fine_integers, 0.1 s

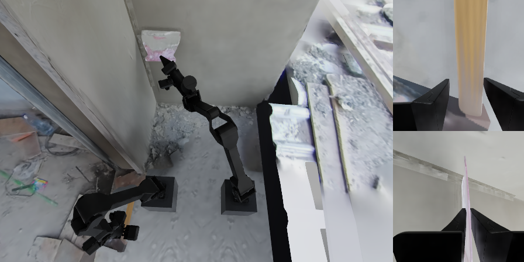R 513 186 499, 64 63 43, -55 0 83, 3. L -173 369 24, 0 0 -100, -5 -100 0, 41. Camera -175 0 1121, 47 3 -88, 5 -100 -1
51254,18622,49911,2580,12843,17104,327,-17348,36920,2383,31365,-758,-33,4090

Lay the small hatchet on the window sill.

51253,18622,49929,2579,12839,17106,0,-17267,36830,4764,31274,-773,109,4090
